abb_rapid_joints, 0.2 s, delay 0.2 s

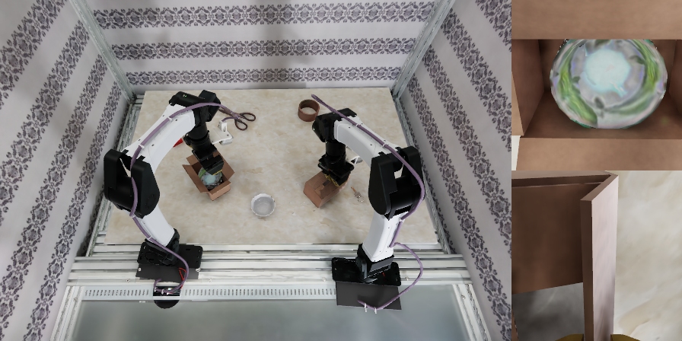R joints 23 107 83 -82 5 71, 259 -210 100, -22 -20 -96, -71 -64 30, 8. L joints -16 95 85 -80 0 31, 277 215 160, -1 1 -100, -75 -66 0, 92. Camera -193 -7 925, 50 6 -87, 9 -100 -2
T_ROB_R: MoveAbsJ [22.6,106.7,82.8,-82.2,5.2,71.4], vmax, fine, tool0;
T_ROB_R: g_MoveTo 7.7;
T_ROB_L: MoveAbsJ [-15.6,94.8,84.6,-80.2,0.2,31.3], vmax, fine, tool0;
T_ROB_L: g_MoveTo 92.4;

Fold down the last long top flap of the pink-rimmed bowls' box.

T_ROB_R: MoveAbsJ [22.6,107.0,82.6,-83.6,5.3,71.9], vmax, fine, tool0;
T_ROB_R: g_MoveTo 7.4;
T_ROB_L: g_MoveTo 93.0;
